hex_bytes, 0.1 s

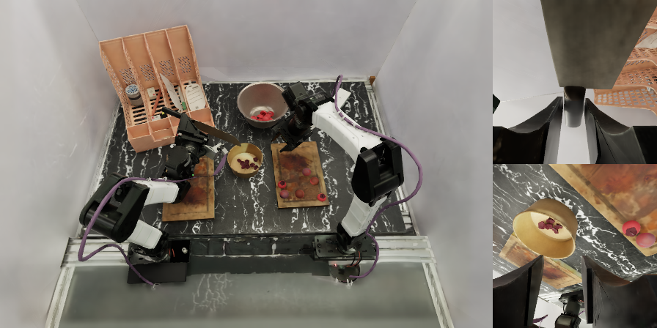R 111 816 529, -17 96 23, 62 28 -73, 41. L -204 743 574, 12 -4 99, -30 95 8, 22. Camera 971, -1 88 48, 100 1 0

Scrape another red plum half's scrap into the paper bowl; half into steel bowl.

7B58888547A07E87CE894800800800800800800FFF
